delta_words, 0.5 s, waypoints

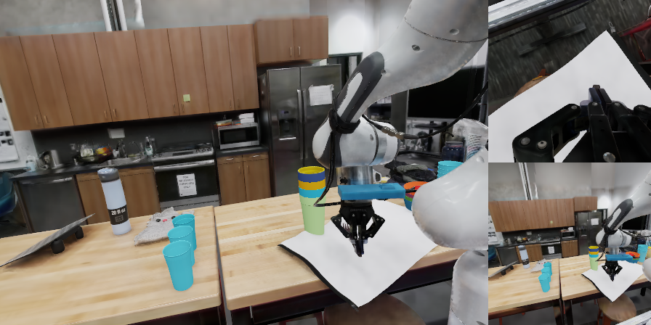R 259 400 572, -4 97 -26, -99 -1 13, 7. Camera 479, -2 24 97, 99 10 0

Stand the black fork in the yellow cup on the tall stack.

R left 6 up 143 away 65 tipnear 27 cw 14 tipleft 18 close 7
